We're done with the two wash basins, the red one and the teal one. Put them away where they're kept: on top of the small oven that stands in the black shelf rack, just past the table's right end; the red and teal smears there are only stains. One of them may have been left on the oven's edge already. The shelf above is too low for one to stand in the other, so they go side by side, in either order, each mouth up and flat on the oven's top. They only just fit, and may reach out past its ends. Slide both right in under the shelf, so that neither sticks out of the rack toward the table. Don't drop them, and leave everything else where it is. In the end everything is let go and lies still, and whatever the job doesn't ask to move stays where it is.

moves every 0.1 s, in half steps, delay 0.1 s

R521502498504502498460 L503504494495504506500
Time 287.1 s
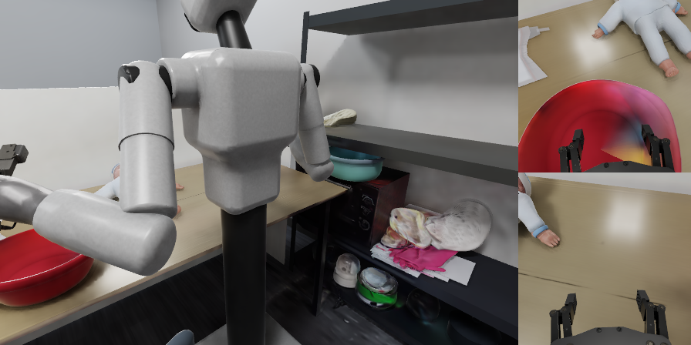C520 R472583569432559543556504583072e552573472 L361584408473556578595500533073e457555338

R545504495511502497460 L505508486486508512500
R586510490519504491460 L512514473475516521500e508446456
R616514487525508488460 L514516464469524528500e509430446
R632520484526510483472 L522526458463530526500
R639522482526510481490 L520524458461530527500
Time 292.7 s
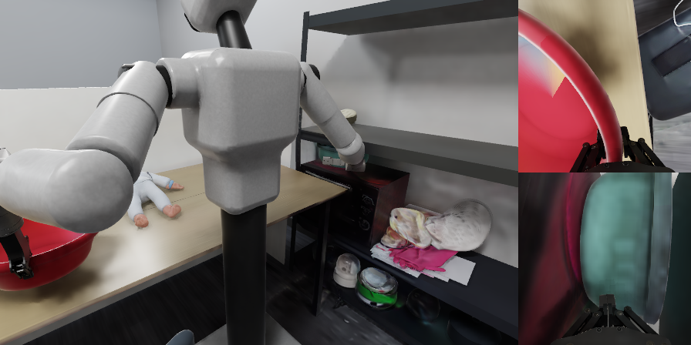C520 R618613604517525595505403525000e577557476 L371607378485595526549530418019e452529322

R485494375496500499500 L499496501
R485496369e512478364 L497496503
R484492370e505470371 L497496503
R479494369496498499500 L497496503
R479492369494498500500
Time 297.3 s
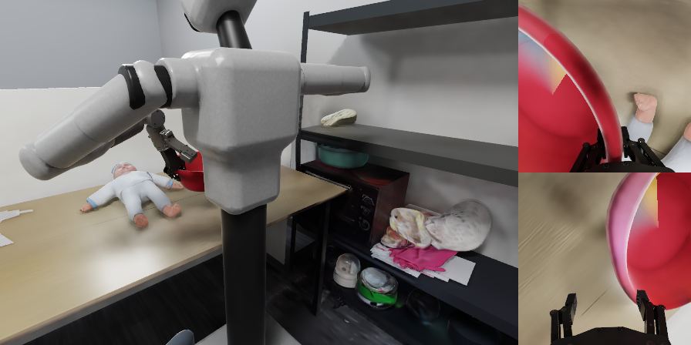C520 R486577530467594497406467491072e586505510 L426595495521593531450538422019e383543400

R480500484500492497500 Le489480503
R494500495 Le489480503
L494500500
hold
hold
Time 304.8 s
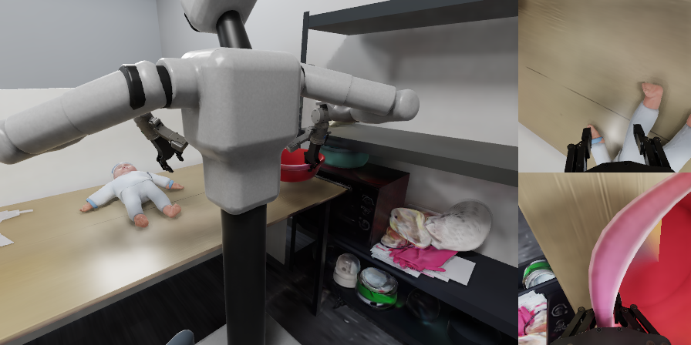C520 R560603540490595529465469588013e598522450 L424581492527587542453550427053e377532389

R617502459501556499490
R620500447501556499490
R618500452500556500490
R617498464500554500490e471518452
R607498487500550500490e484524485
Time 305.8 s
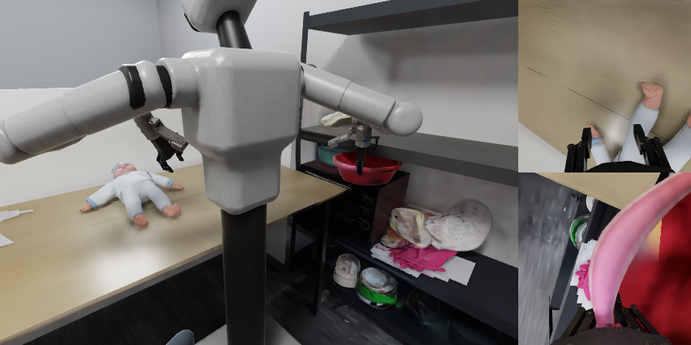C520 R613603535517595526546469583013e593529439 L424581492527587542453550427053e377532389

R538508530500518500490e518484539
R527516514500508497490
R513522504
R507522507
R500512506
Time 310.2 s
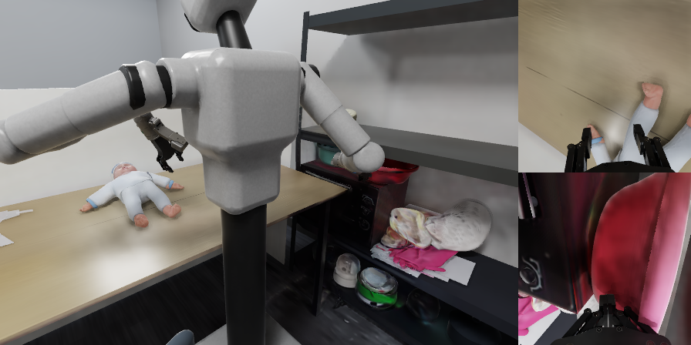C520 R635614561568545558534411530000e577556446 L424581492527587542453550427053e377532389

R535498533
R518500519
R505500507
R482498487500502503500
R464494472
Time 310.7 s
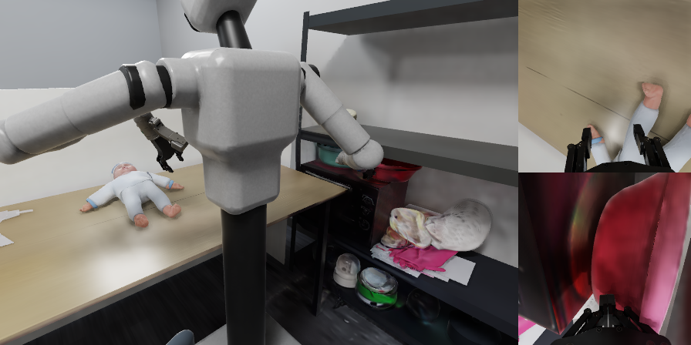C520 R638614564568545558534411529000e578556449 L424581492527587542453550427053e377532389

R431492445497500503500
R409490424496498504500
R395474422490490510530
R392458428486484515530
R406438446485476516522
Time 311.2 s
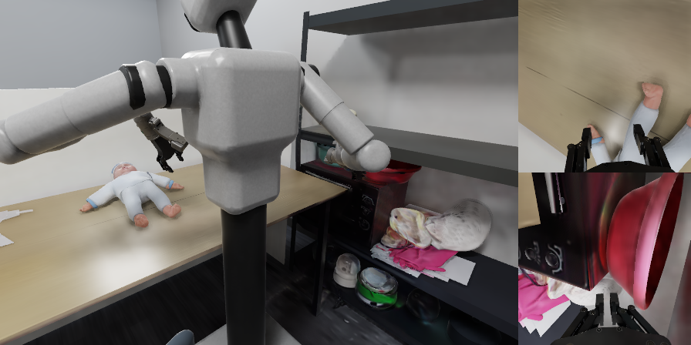C520 R616608547562553558539415536025e577549433 L424581492527587542453550427053e377532389

R416436455481474518505
R445442471485480510500
R464458483490484505500
R483480492494492503500
R496494496
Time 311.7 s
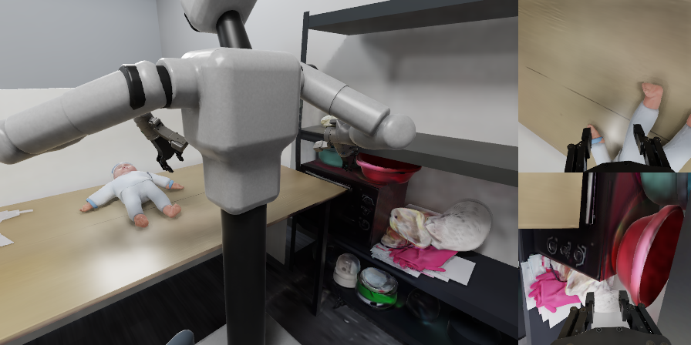C520 R602597540546565560540424552029e583534424 L424581492527587542453550427053e377532389

hold
hold
hold
hold
hold
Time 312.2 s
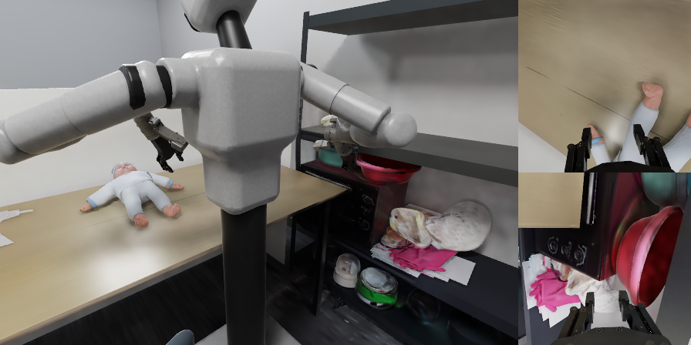C520 R602597540546566560540425552029e583533424 L424581492527587542453550427053e377532389

hold
hold
hold
hold
hold
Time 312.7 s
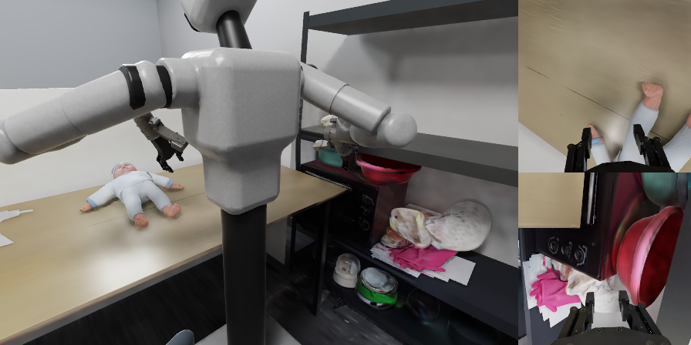C520 R602597540546566560540425552029e583533424 L424581492527587542453550427053e377532389

hold
hold
hold
hold
hold
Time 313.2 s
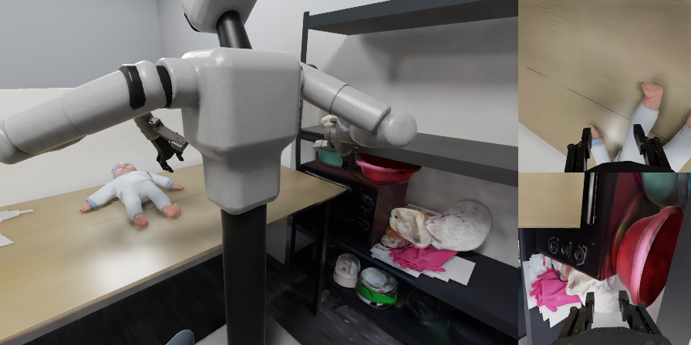C520 R602597540546566560540425552029e583533424 L424581492527587542453550427053e377532389

done
